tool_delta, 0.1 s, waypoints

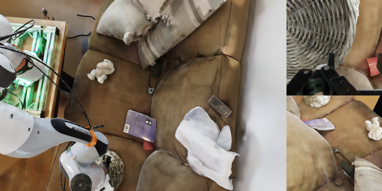R -179 963 -216, 5 100 -6, 21 5 98, 58. Camera 1406, 0 99 15, 100 0 0

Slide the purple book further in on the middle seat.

R511534486502500501499
